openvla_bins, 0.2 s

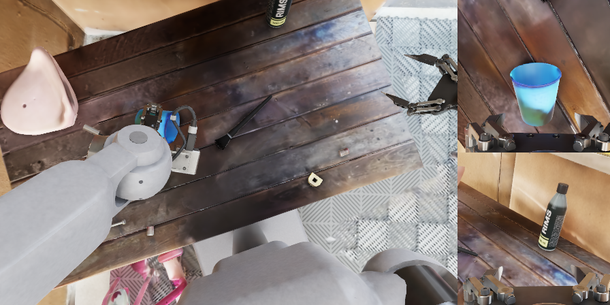R 360 -168 634, -74 -49 47, 49 -86 -13, 88. L -179 -51 679, -18 -22 96, -22 96 18, 88. Camera 800, -2 -9 -100

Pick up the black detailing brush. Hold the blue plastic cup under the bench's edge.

110 118 132 130 141 93 255 128 128 128 128 128 128 255
